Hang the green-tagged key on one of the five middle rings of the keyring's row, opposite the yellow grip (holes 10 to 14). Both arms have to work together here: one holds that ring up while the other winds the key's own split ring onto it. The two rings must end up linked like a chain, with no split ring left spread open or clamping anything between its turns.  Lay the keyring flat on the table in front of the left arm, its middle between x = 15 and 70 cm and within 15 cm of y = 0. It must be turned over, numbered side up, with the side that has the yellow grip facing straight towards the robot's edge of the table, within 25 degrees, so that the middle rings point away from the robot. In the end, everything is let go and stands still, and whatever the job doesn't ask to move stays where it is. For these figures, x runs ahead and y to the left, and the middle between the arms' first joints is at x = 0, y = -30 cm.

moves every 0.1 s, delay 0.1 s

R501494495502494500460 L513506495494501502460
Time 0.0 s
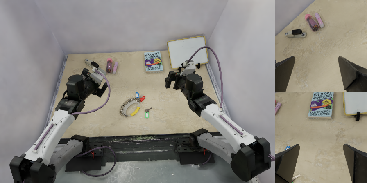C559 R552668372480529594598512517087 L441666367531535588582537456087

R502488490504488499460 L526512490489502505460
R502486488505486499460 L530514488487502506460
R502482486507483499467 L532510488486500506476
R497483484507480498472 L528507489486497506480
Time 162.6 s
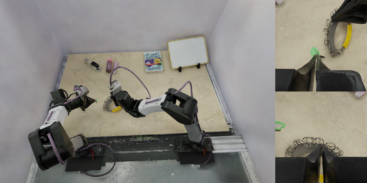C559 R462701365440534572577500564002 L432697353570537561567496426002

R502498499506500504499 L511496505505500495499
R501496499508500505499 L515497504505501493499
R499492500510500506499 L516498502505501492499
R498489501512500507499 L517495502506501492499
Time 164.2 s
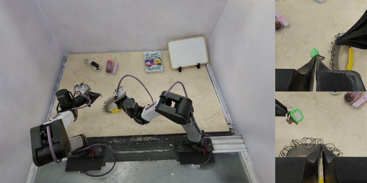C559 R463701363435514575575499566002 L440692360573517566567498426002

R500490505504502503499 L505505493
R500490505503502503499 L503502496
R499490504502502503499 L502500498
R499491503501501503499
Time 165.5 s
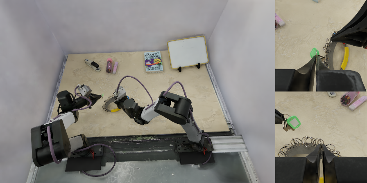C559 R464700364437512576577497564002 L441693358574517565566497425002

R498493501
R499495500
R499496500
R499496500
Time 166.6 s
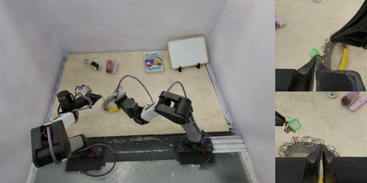C559 R463700364437511576577498564002 L443692357573519565567496426002

R500497500 L503496501481478505499
R500497500 L498499504478475505499
R499497500 L495499506477473506499
R499497500 L494500506477472506499
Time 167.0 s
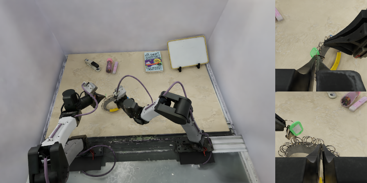C559 R463699364437511577577498564002 L447690356563531571576490436002

L493499506478471507499
L492497505479471507499
L491495506480470508499
L492495506480473508499
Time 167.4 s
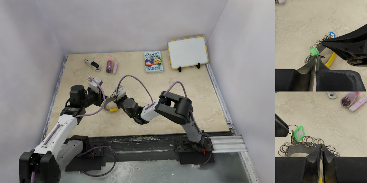C559 R463699364437511577577498564002 L450689355547548573587483455002

L493498505478477508499
L496504504476484507499
L499506503475490507499
L502508501475494506499
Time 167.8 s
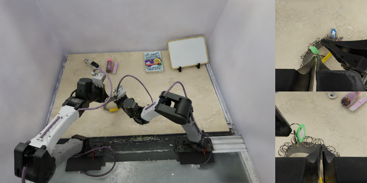C559 R463699364437511577577498564002 L452689355535566566593480471002

L505508500476497505499
L503511498482498504499
L500513498488498503499
L499514498492499503499
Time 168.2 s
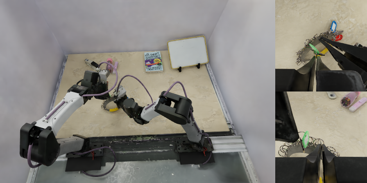C559 R463699364437511577577498564002 L453693354532580552594477476002

L500512501495499502499
L501511502496499502499
L500509504492499503499
L500507505488499505499
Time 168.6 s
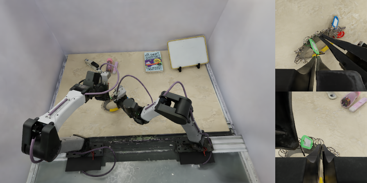C559 R463699364437511577577498564002 L453696353531582548595477477002

L499506507484499507499
L498504509483498509499
R499498499 L496505507483498510499
R498497498 L494507504482498511499
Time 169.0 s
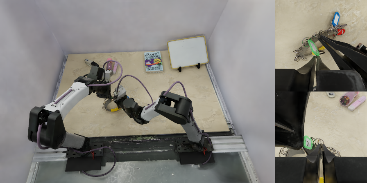C559 R464700364437512577577497563002 L455696355529589534595477480002

R498497498 L492508502481498512499
R498497499 L490509501480498513499
R498497499 L489509498484498511499
R499498499 L488507494489499509499
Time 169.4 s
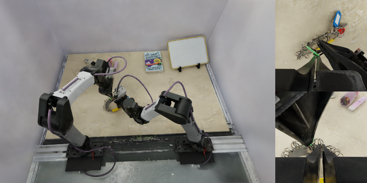C559 R463700364437512576577498564002 L457697358524595521596479484002

L486506492493499508499
L487505494495499507499
R503502502 L488504496496499507499
R503502502 L488504497496499507499
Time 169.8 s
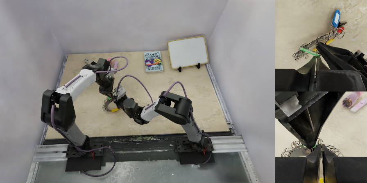C559 R462699364436510576576499565002 L456697357523596518597479485002

R503502502 L489504498497499506499
R503502502 L491504498497499506499
R502502501 L492504499499500505499
R503502502 L492504500499500504499
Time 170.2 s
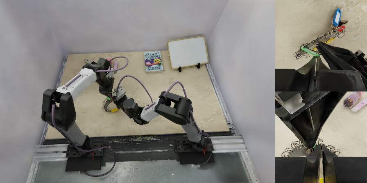C559 R462699363435510575576499565002 L456697356521596515597481485002

R503502502 L493504500500500504499
R503501502 L493503500500500503499
R503501502 L494503500
R503500503 L494503500
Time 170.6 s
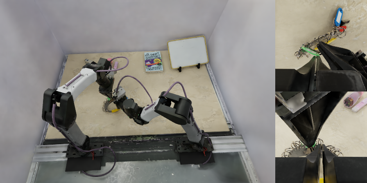C559 R462699363435511575575498566002 L455697356520597515597482485002

R503500502 L494503500
R503500502 L494503500
R502500502 L495503500
R502500502 L494503500
R502500502 L495503500
R502500502 L495503500
R502500502 L495503500
R502500502 L495503500
R502500502 L494503500
R502500502 L495503500
R502500502 L495503500
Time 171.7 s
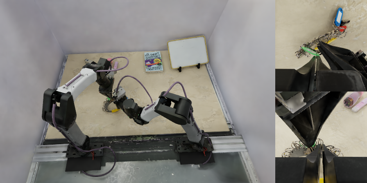C559 R462699363435511575576498566002 L455697356520597515597482485002

R502500502 L494503500
R502500502 L495503500
R502500501 L495503500
R502500501 L495503500
L495503500
L495503500
L495503500
L495503500
L495503500
L495503500
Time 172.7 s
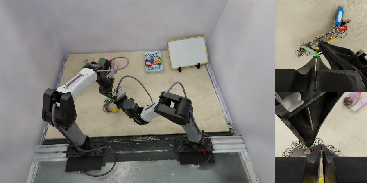C559 R463699363436511576576498565002 L455697356520597515597482485002

L495503500
L494503500
L495503500
R499498500 L495503500
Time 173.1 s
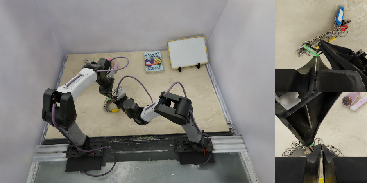C559 R463700363436511576577498564002 L455697356520597515597482485002

R499498500 L495503500
R498499500 L495503500
R498499500 L495503500
R499499500 L495503500
R498498500 L495503500
L495503500
R499498500 L495498499502500500499
R499499500 L495493498504500497499
R498499500 L494488497507501495499
R498499500 L494483496509501493499
R498499499 L493478497512501492499
R497500497 L496474498514501492499
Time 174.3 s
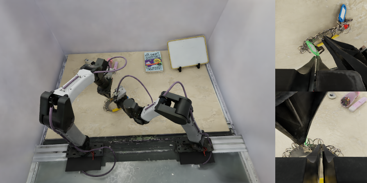C559 R464698365438510578578499562002 L452695355520596520597483485002

R494503493499496499499 L502479501512502492499
R492509489498494496499 L509481504511503491499
R493511490498495495499 L512486506509503491499
R494511491498495495499 L513489505507502491499
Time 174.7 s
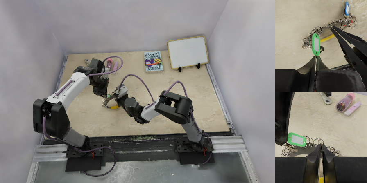C559 R465696366439506579579500561002 L449692354519595524598485485002

R495511491498496495499 L514489506507502490499
R496510493498496496499 L515488506507502490499
R497507495498497497499 L514488507507502491499
R499504498 L513490506505502491499
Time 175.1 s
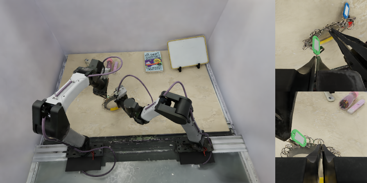C559 R463698364437510577577499564002 L449691354520594527597483484002

R500502500 L511494504503502493499
L508498501500501495499
R501498501 L504501500
R501498501
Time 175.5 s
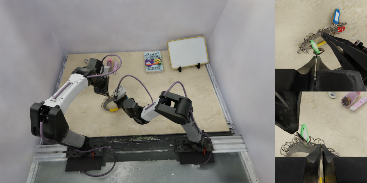C559 R463700364436511576576498565002 L452690355526592530596478482002

R501498501
R501498501 L499502499
R501498501 L498502499
R500498501 L498502500
R500498501 L498502500
R500498501 L499502499
R500498501
R500498501
R500498501
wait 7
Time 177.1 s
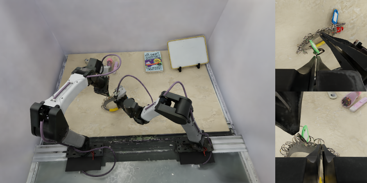C559 R463699364436511576576498565002 L452690356527591530596477482002

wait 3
L499499498507502499499
L498497497514505498499
L497494496522507497499
L499482503530509495499
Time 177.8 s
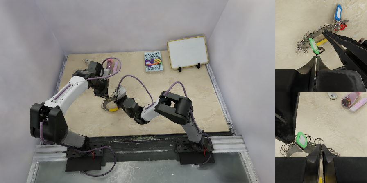C559 R463699364436511576576498565002 L450694351527592530596478481002

L501476510534510494499
L502477514534510494499
L507483513534509494499
L512486511533507494499
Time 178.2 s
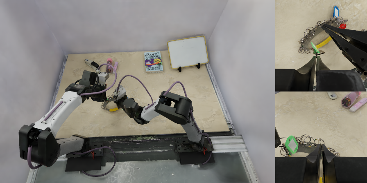C559 R463699364436511576576498565002 L449692349532581550593481470002

L515485510533506494499
L516481513532505494499
L515479515530503494499
L512480515527502494499
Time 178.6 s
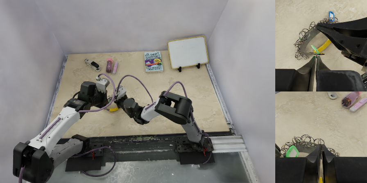C559 R463699364436511576576498565002 L452695347538567564591485462002

L512481514525501494499
L511481513525501494499
L510479513521500495499
L508477514517500495499
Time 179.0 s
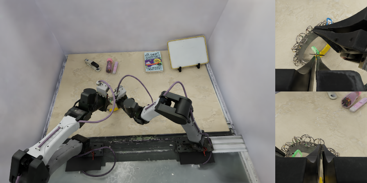C559 R463699364436511576576498565002 L454696347540557572590490458002

L506475515513499496499
L504478513511500496499
L504481511509500497499
L504482510509500497499
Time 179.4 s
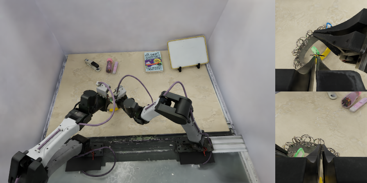C559 R463699364436511576576498565002 L455694349540553575590491458002

L504483509508500497499
L503486507506500498499
L502491504504501499499
L501496502
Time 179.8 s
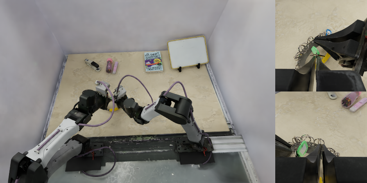C559 R463699364436511576576498565002 L455691351541548578590491458002

L501498500
hold
L500502499
L501506499
L501509499
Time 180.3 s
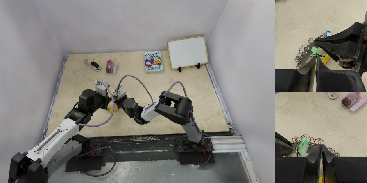C559 R463699364436511576576498565002 L456690351541547578590492458002

L501512499
L500514498
L500515497
L501516497
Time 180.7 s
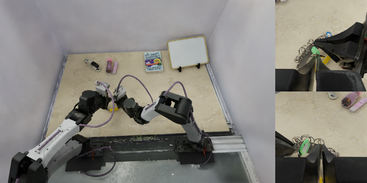C559 R463699364436511576576498565002 L456691352542545579590492457002

L501518497
L501520497497500501499
L500517498
L499513498
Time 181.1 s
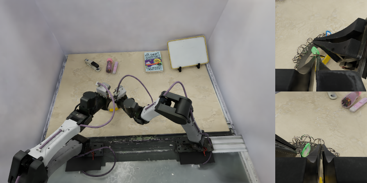C559 R463699364436511576576498565002 L456693351542545579590492457002

L499510498
L499509498
L499510497
L499511497497499501499
